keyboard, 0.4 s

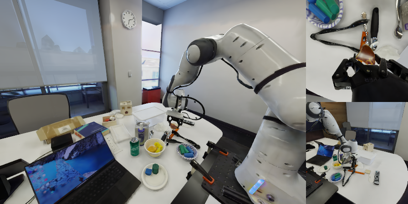R 205 528 816, -4 100 0, -89 -4 46, 73. Camera 612, 1 34 94, 100 -3 0

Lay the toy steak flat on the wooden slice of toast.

> d21 f7 w53 e8 l1 x41
